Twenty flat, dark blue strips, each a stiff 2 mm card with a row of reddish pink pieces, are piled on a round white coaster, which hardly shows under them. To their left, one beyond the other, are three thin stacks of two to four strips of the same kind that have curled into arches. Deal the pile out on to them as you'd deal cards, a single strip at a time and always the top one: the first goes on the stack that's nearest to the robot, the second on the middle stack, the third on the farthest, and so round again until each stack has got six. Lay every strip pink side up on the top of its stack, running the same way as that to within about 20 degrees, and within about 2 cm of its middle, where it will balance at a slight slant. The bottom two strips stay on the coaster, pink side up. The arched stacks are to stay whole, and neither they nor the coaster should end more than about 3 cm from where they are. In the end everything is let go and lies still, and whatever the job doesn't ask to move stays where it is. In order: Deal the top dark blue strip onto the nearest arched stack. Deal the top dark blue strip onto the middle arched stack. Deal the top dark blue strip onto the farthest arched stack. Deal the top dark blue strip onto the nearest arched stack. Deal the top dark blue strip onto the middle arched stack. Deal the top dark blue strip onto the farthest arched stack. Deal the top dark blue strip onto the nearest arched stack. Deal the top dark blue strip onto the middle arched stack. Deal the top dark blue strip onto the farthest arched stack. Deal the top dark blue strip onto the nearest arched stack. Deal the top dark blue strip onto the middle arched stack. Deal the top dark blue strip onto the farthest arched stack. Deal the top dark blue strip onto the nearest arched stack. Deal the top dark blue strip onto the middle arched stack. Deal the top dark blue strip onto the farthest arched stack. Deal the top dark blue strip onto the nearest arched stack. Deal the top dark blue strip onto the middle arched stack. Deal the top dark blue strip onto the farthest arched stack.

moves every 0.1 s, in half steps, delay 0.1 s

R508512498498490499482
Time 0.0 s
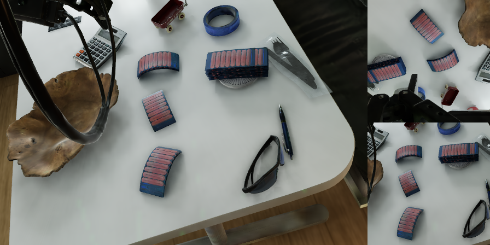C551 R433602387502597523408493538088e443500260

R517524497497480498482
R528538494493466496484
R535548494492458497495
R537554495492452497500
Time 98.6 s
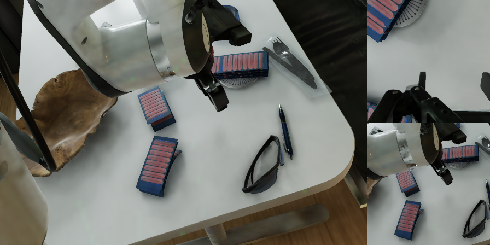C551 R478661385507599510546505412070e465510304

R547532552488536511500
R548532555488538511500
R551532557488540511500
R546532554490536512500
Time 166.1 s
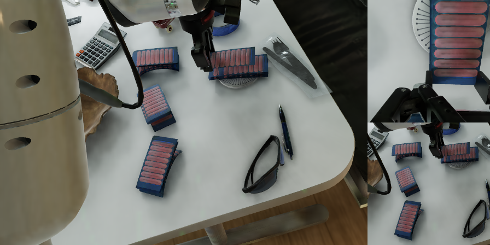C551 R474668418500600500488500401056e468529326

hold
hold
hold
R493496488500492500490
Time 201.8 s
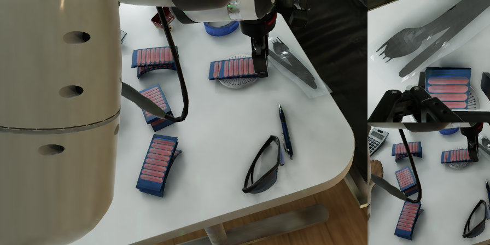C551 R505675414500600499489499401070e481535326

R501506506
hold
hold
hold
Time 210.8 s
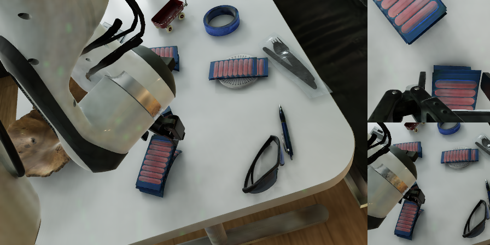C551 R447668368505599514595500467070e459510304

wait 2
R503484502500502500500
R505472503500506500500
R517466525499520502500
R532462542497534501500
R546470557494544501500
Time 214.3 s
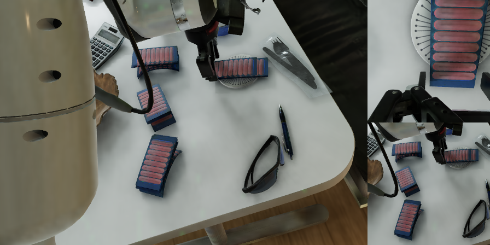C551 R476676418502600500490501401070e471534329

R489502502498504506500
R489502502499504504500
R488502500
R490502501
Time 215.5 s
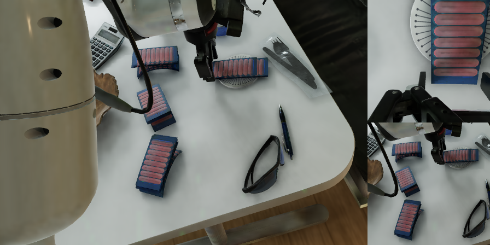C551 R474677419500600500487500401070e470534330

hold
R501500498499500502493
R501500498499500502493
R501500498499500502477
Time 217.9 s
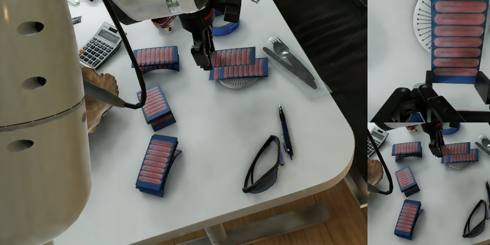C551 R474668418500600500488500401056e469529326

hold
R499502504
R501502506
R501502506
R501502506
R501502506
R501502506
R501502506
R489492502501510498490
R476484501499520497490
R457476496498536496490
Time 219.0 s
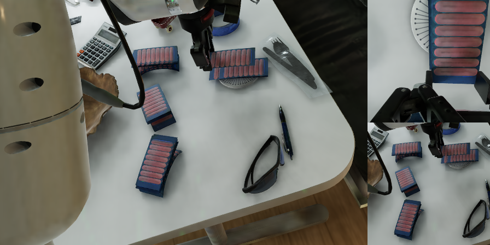C551 R474667418500600500486500401056e469529326

R442468490496546492490
R433470482494552491490
R433474475492554490490
R436480470490556489490
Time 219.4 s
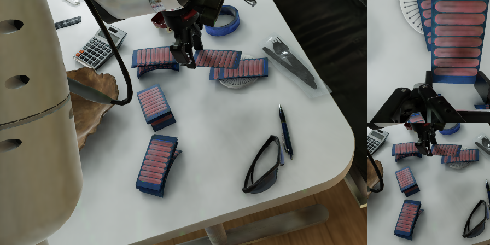C551 R465664419500600499466499406056e464527325

R439486469490558489490
R440492470490558489490
R440494470490558489490
R439496472490558489490
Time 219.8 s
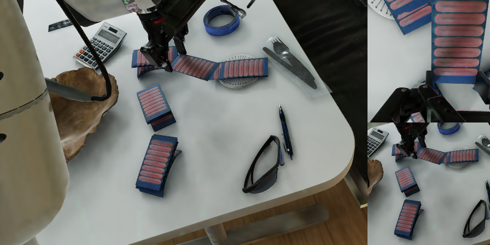C551 R454663417502600495442497418056e458526325

R441496473492556487490
R442498476493556488490
R442502479493558488490
R449512479493556488490
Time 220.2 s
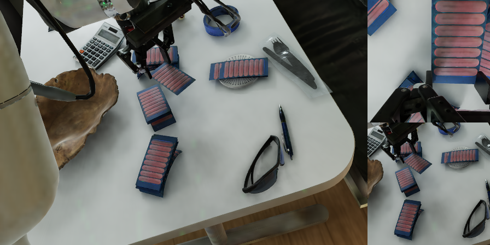C551 R443664414503600491423497437056e452526325

R460520481492550490490
R471524486492542490490
R486530488494532491490
R497534493496522492490
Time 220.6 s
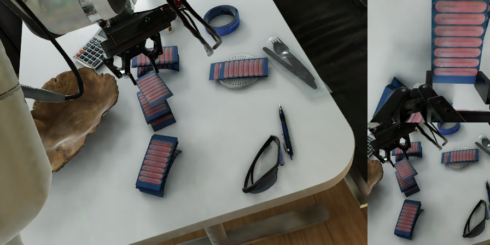C551 R435665411503599488410498456056e448526326

R503532499496516492490
R503530502497512493490
R501528506499512494490
R500528507499510494490
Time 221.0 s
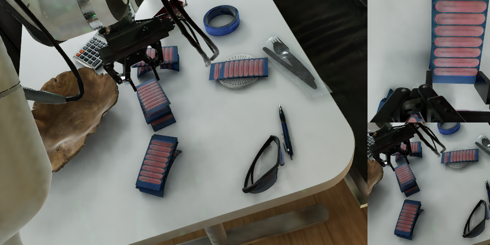C551 R435669409504599486408498462056e447528327

R499526509499510494490
R500522512499508494490
R500518512501506496490
R501514513502504494490
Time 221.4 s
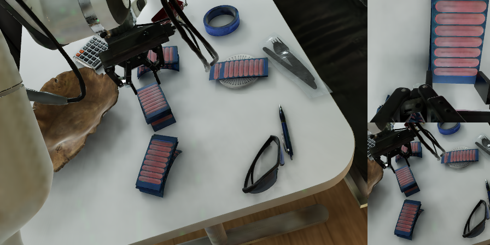C551 R435671408503599485407498464056e447529328

R501512513502504494490
R502510511502504494490
R502510511502504494490
R501510510501504496514
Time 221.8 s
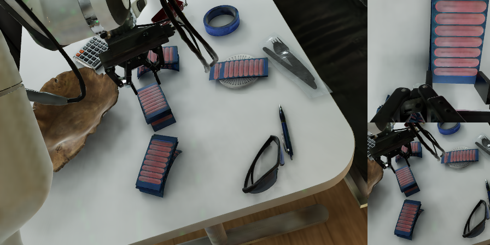C551 R435672408504599485406499465056e446529328

R502508508499502497512
R502504504499500497512
R503502502
R504498498
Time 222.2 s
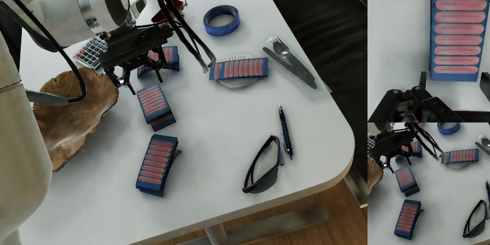C551 R434673410505599486406500466068e445531329

R504496498
R504496498
R502496497
R502496497
R503498495
R501498496
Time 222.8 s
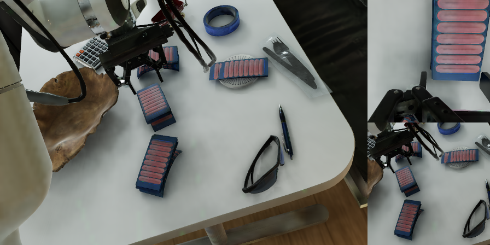C551 R435673410506599486406500466068e445531329

R501496496
R499496497
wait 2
R500480500
R501466503502498501500
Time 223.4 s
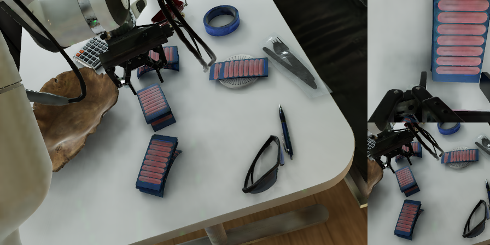C551 R435673410506599485406500465068e445531329

R526448508502484501500
R551438510502470504500
R578450506501462506500
R594466502501458506500
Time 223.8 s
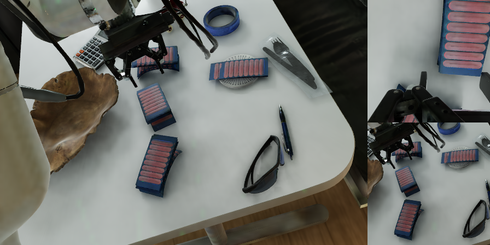C551 R439667412507599487409501459068e446528327

R585484494501462506500
R581496489501460506500
R577502488500458507500
R565502492503462507500
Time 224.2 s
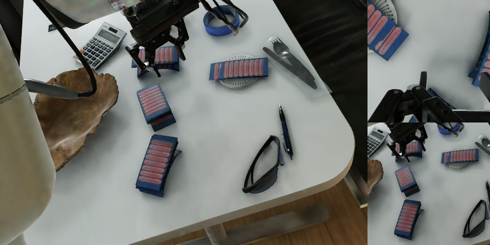C551 R454663413509599487418500443068e452526326

R570500496504460508500
R576500497504458508500
R569500497504462508500
R573500498506460509500
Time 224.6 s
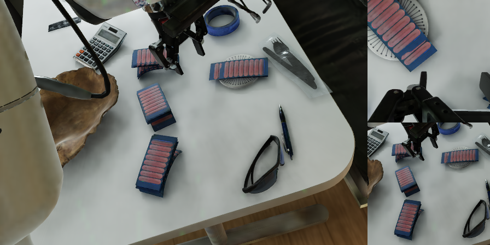C551 R466663413510599488429499430068e457526326

R575500499507458507500
R567502501507462507500
R569502500506460506500
R573502502507458507500
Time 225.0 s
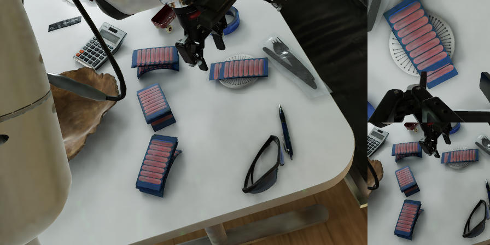C551 R479663413510599491442498418068e462526325

R564504504507462507500
R570510506507460507500
R577516507504458508500
R566520510506462506500
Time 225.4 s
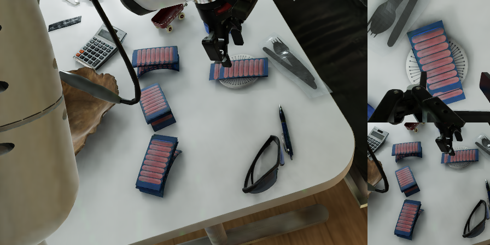C551 R491662413510599493458498409068e468526324

R559536515507462507500
R547548519507464507500
R537554520507466507500
R532554521506472506500
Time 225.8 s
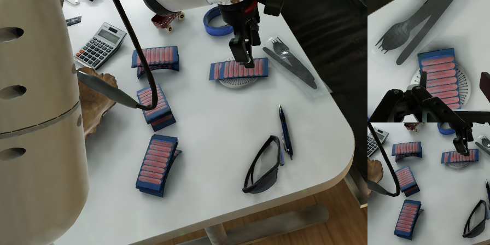C551 R501665412510599495473497404068e473528323

R519542522506478506500
R510538521507484504500
R505534522507488504500
R501532520507490504500
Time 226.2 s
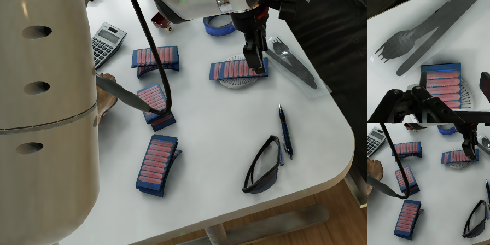C551 R504670412509599495482497402068e476531325

R501532520507490504500
R502532518507490504500
R503532517507492504500
R503532517507492504500
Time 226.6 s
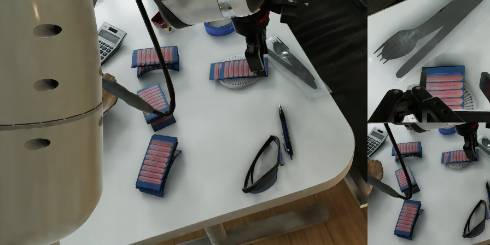C551 R504673412509599495484497401068e477533326

R503526517507492504500
R502520516507494504500
R501516517507494504500
R501512517507494504500
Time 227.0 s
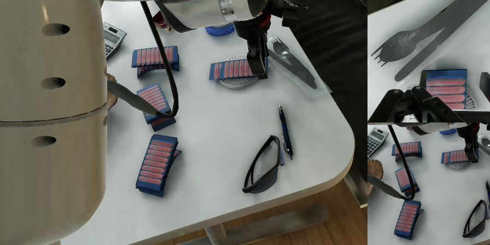C551 R505675412509600496485497401068e477535327

R501512517507494504500
R500512514507496504500
R500512512505496503500
R500510507
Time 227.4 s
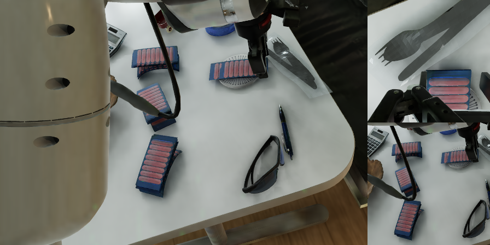C551 R505676413508600497486499401068e478535327

R499506504
R498500503
hold
R497496501
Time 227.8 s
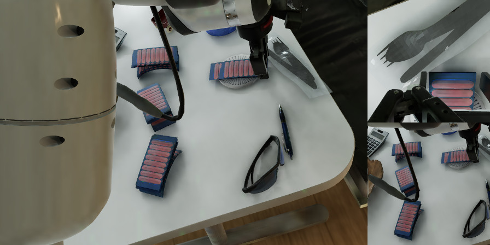C551 R505677414507600499488500401068e479536328

hold
R499498497
R499498497
R499498497
R499498497
R499498497
R499498497
R501500496
hold
R501500496500502500495
R501500496500502500495
R501500496500502500478
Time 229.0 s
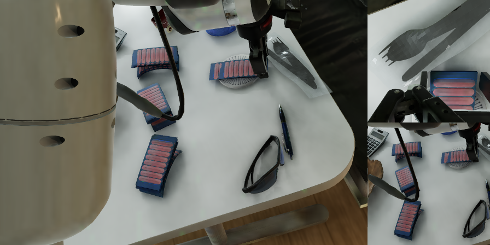C551 R505677415507600499488500401065e479536328

R501500496500502500482
R501500496500502500485
R501500496500502500489
R501490496500502500489
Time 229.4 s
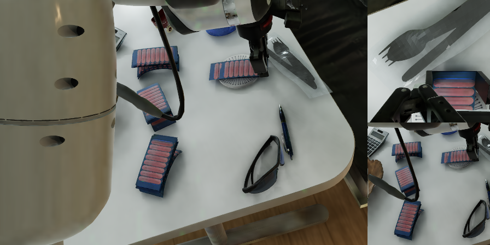C551 R505677415507600499488500401056e479536328

R499478497500500500489
R499460497
R498442496
R496442492
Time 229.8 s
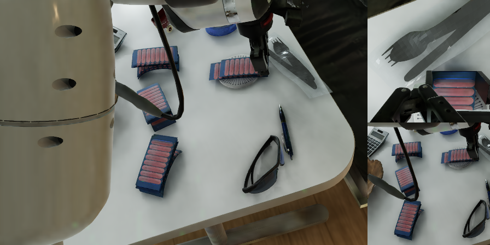C551 R506675415508600499487500401056e479535327

R494448491
R490466489
R490480489
R489490491
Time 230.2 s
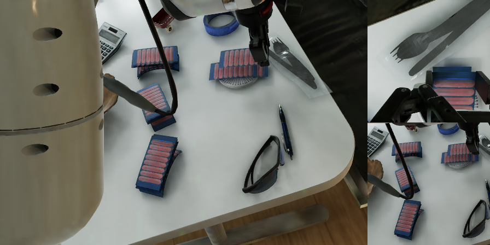C551 R506669415509600500486501401056e477532325

R490494493
R490494493
R492492495
R492492495
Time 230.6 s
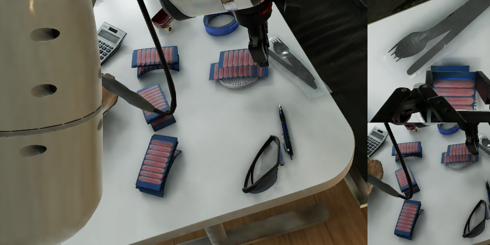C551 R506669415508600499486500401056e477531325

R495494497
R499496497
hold
hold
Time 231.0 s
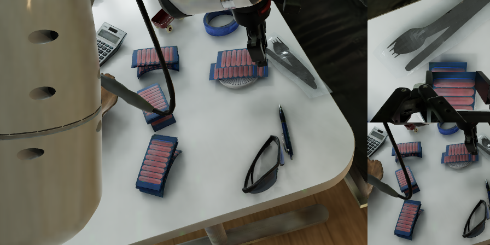C551 R505668414507600499488500401056e477531324

hold
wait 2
R486492507
R473484511501498503490
R448476521499496504490
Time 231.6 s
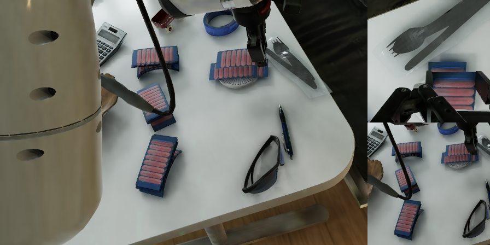C551 R504667414507600499488500401056e477530324

R432468527499494504490
R431470529499494504490
R426478533499494504490
R424486536499494504490
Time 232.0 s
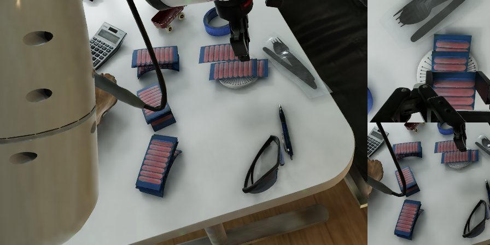C551 R494663417503600499491500400056e475529323

R419494540499494504490
R417498543501494506490
R416502548501496506490
R417504551501496506490
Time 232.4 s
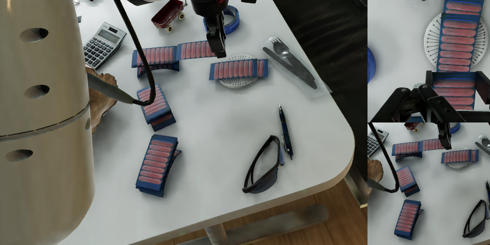C551 R481661421500600500496500400056e472528324

R417510553499498504490
R416514555498498506490
R415518557498498506490
R421526556500498507490
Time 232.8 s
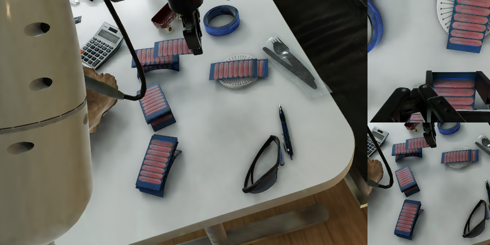C551 R467660425496600499501500400056e469530326

R430532552
R442536548499502504490
R453536543
R468530539499504502490
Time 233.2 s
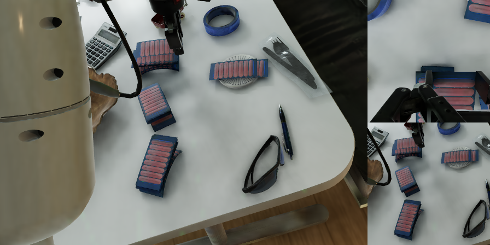C551 R456662430493600499505500400056e467533329

R479532532
R489534528
R492536526500504500490
R494538524
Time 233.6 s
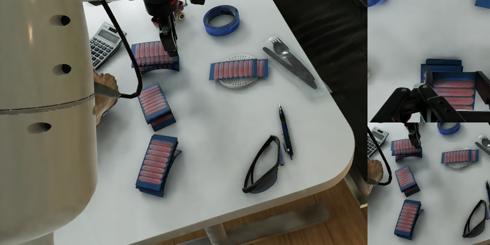C551 R453665431492600499505499400056e466536332

R494536524
R492536526
R492534526
R494528527
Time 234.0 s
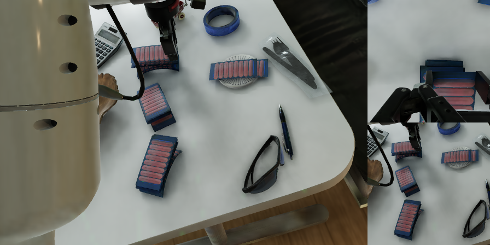C551 R452668431491600498505498400056e466538333

R499524528
R501520527504504498490
R501520527504504498490
R502520525504504498490
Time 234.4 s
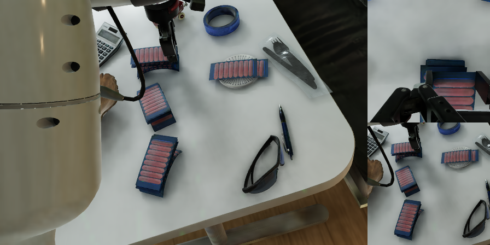C551 R451669431491600498505498400056e466539334

R502520525504504498490
R502518523502504497514
R503514517502504497514
R505508511502502497514
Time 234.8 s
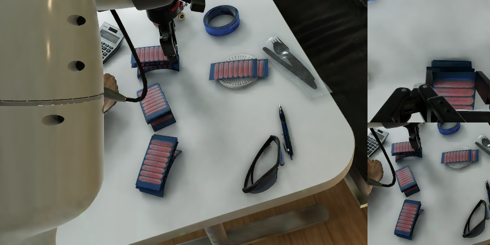C551 R450670434490600499504499400060e466541335

R507502504501500496505
R507498500
R505496496
R503496495
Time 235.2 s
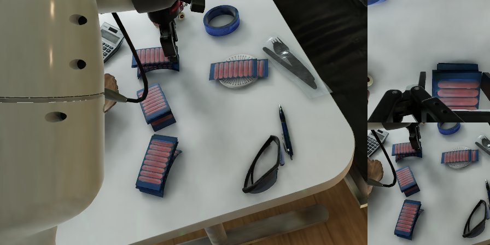C551 R451671435492600500503500400070e466542336

R502496494
R502496494
R500496493
R500496493
R500496493
R500496493
R500496493
R501496496
R501496496
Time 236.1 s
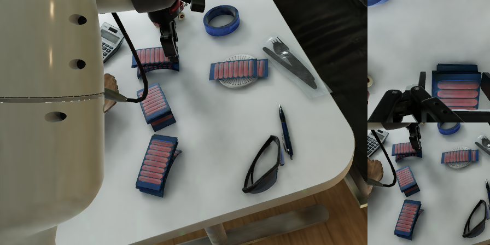C551 R451671435492600499503500400070e466542336

R501498496
hold
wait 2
R499486497
R501474498
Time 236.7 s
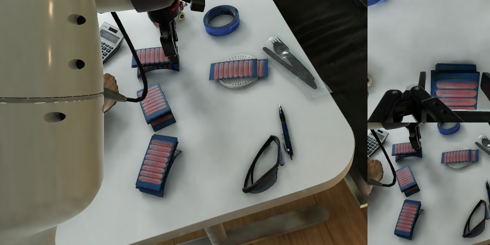C551 R451671435492600499504499400070e465541335

R503444495501500498500
R504418491501500496500
R504390476500500493500
R502372461501500491500
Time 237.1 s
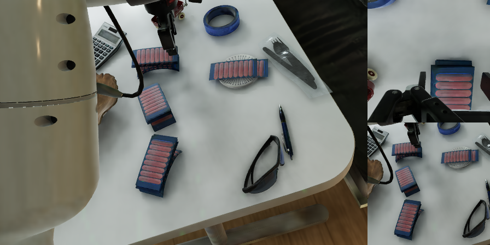C551 R452664435494600499504500400070e465537333

R499378454501500491500
R497390450500500493500
R495422456
R494450465499500497500
